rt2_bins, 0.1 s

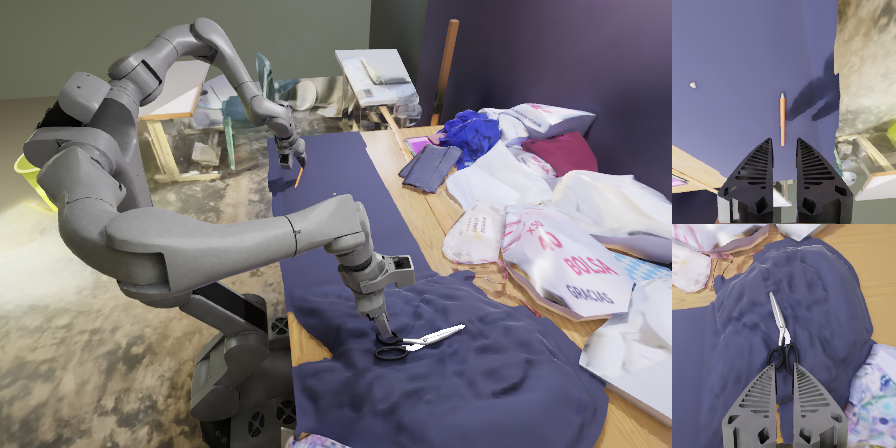R 576 -373 164, 29 -2 -96, -8 -100 0, 30. L 445 462 74, 15 49 -86, -95 30 0, 43. Camera 380 -853 938, 12 73 -67, 99 -17 0

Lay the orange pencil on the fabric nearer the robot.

0 128 128 128 128 128 128 189 130 130 119 128 128 128 164
